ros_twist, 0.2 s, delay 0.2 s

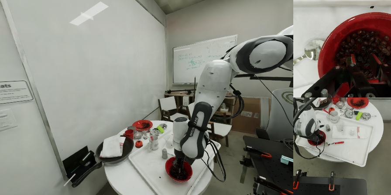R 527 47 50, 0 0 -100, 32 95 0, 25. Camera 403 562 654, 53 -81 -24, -84 -53 -7

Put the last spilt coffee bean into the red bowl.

twist: {linear: {x: -0.010, y: -0.016, z: 0.071}, angular: {x: 0.00, y: 0.00, z: 0.00}}
gripper: {position: 0.025}
